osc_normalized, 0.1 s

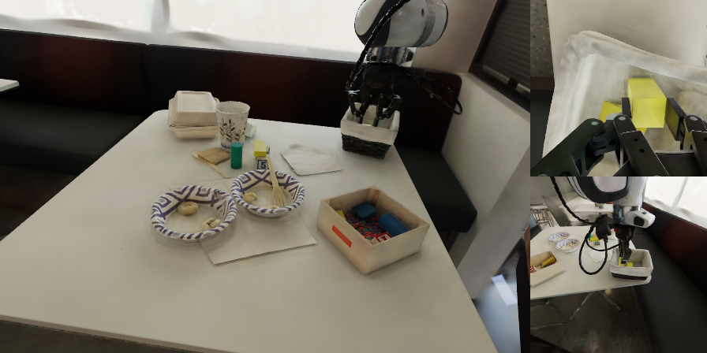R 497 -431 69, 0 0 -100, 89 45 0, 37. Camera 312 409 397, 43 -73 -53, -84 -54 6

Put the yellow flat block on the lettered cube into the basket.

[0.019, 0.036, 0.119, 0.004, 0.005, -0.001, -0.01]
